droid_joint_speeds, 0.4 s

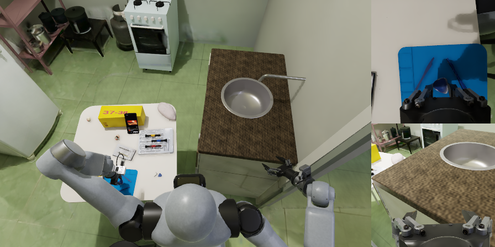R joints -132 50 109 123 51 -34 -56, 294 -435 242, 74 34 -58, 41 -91 -1, 90. L joints 95 53 -6 -120 -40 -1 16, 276 408 41, 0 -1 -100, -99 13 0, 29. Camera -110 8 1317, 52 -1 -85, -4 -100 -2

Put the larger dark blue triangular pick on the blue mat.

[0.00, 0.00, 0.00, 0.00, 0.00, 0.00, 0.00, 0.00, 0.11, -0.04, -0.05, 0.03, 0.02, 0.04, -0.05, 0.72]
